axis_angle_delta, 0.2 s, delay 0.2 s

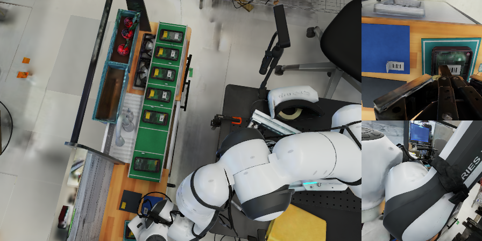R 566 371 42, 19 2 -98, -13 99 0, 1. Camera 455 201 1291, 5 -24 -97, -98 -19 0

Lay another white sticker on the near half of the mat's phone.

position: -0.1 0.1 -0.3; rotation: -0.11 0.96 -0.25 1.3; gripper: 0.0
